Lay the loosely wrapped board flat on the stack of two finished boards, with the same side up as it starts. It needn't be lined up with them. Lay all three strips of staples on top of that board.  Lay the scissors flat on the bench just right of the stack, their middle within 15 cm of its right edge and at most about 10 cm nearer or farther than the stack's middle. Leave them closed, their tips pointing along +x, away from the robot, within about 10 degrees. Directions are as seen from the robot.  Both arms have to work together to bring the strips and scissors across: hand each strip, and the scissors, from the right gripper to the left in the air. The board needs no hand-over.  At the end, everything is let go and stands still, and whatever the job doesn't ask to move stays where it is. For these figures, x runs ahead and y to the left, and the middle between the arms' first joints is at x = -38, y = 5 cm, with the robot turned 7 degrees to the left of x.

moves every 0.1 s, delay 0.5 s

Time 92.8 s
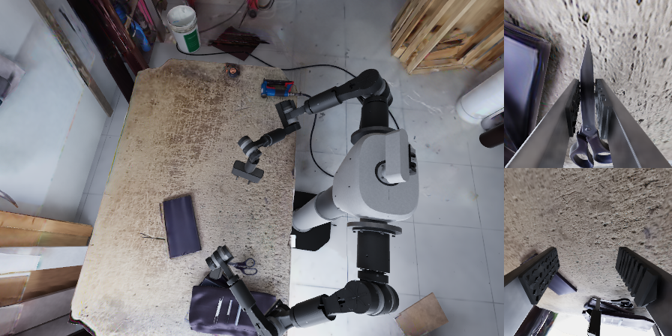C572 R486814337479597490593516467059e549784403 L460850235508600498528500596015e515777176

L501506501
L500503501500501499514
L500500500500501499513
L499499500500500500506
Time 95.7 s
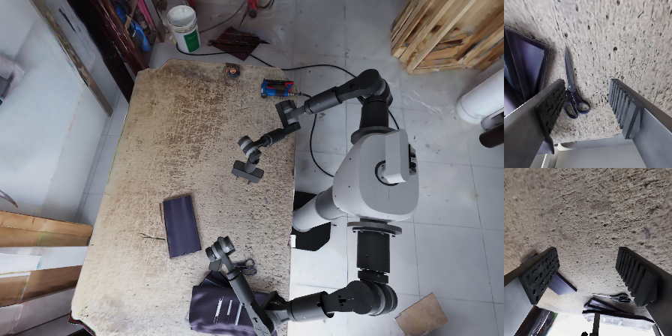C572 R486814337479597490593516467059e549784403 L462828246508600499528499596044e511774183

hold
hold
hold
hold
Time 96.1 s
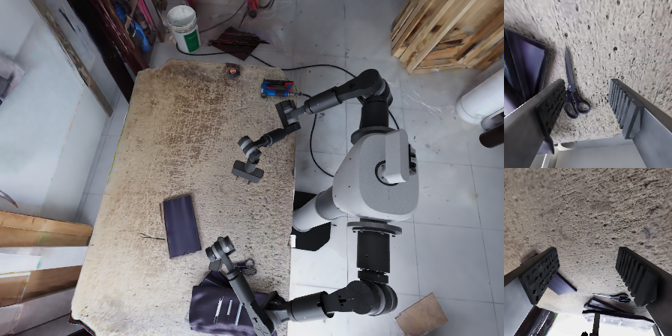C572 R486814337479597490593516467059e549784403 L463828246508600499528499596044e511774183

done
